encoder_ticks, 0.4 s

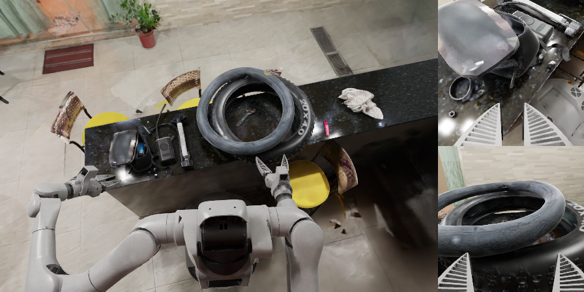R joints -144 4 8 -166 4 -25 8, 349 -251 147, 92 2 -39, 2 -100 0, 119. L joints 144 56 -69 -107 -34 26 -64, 307 493 87, 44 -41 -80, -63 -77 5, 31. Camera -130 14 1231, 46 -2 -89, -6 -100 -1
411,2095,2137,159,2090,1764,2135,119,3686,2682,1268,829,1660,2342,1315,31

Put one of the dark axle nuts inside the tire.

411,2095,2137,159,2090,1764,2135,118,3715,2721,1270,895,1664,2291,1320,33
